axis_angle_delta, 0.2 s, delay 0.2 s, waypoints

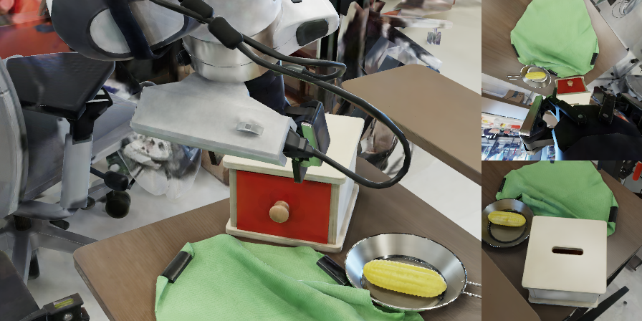R 563 157 165, 28 22 -93, -62 78 0, 88. Camera 211 -428 592, 42 74 -52, 87 -49 0

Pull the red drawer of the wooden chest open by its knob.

position: 3.1 1.7 -2.7; rotation: 0.38 -0.41 0.83 4.7
